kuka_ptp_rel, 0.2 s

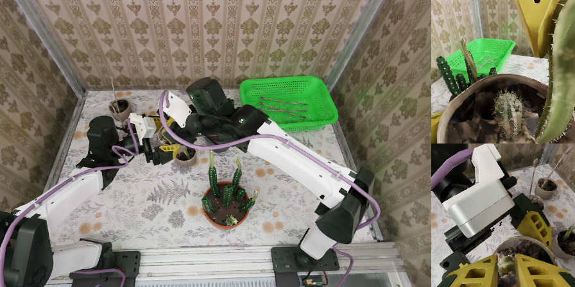R joints 49 97 98 -36 -16 -14, 287 94 319, 32 77 -55, 94 -34 6, 12. L joints -12 75 39 24 57 11, 310 95 251, 34 -93 -11, -94 -35 0, 82. Camera -91 -12 840, 54 -3 -84, -3 -100 2

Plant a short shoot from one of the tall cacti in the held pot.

R: PTP_REL {A1 0.17, A2 0.57, A3 0.39, A4 -0.52, A5 -0.55, A6 -0.20}
R: GRIP(6.7)
L: PTP_REL {A1 0.04, A2 -0.05, A3 0.07, A4 0.65, A5 0.19, A6 -0.04}
L: GRIP(71.1)
